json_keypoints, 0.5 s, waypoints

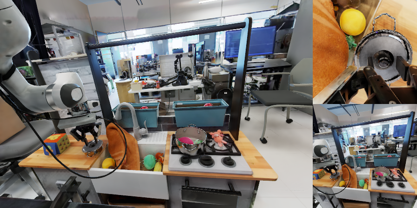R 646 78 54, 0 -1 -100, -45 89 0, 42. Camera 190 -370 423, 92 19 -35, 16 -98 -11
{"arm": {"points": [646.0, 78.8, 174.1, 659.8, 50.6, 54.3, 631.9, 105.7, 54.0]}}

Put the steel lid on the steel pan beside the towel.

{"arm": {"points": [633.0, 79.7, 243.2, 646.8, 51.4, 123.4, 618.6, 106.7, 123.1]}}
